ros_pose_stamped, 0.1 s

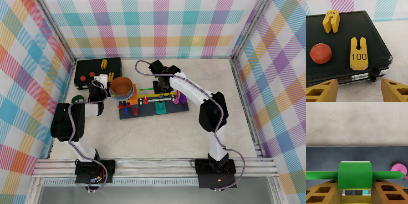R 387 -38 135, 33 8 -94, 15 -99 -4, 30. L 461 279 99, 91 -8 -41, -9 -100 0, 48. Camera -163 1 960, 50 1 -87, -1 -100 -1
right_pose: {position: {x: 0.3870, y: -0.0382, z: 0.1354}, orientation: {x: -0.983, y: -0.069, z: -0.169, w: 0.031}}
right_gripper: {position: 0.0297}
left_pose: {position: {x: 0.4608, y: 0.2788, z: 0.0990}, orientation: {x: 0.837, y: -0.038, z: 0.545, w: 0.025}}
left_gripper: {position: 0.0475}

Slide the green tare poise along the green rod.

right_pose: {position: {x: 0.3840, y: -0.0271, z: 0.1446}, orientation: {x: -0.982, y: -0.064, z: -0.173, w: 0.030}}
right_gripper: {position: 0.0250}
left_pose: {position: {x: 0.4608, y: 0.2788, z: 0.0990}, orientation: {x: 0.837, y: -0.038, z: 0.545, w: 0.026}}
left_gripper: {position: 0.0479}
